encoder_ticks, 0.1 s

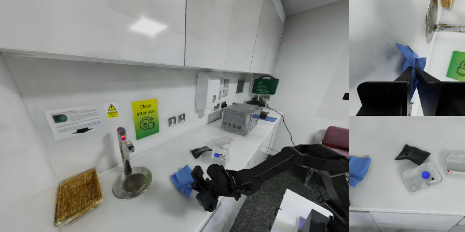R joints 42 123 74 14 22 -79, 452 327 63, 81 24 -54, 50 20 84, 3. Camera 172 652 570, 75 -58 -31, -61 -79 0
2531,3442,2885,2203,2293,1155,3

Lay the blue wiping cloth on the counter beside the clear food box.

2535,3446,2884,2210,2297,1153,0
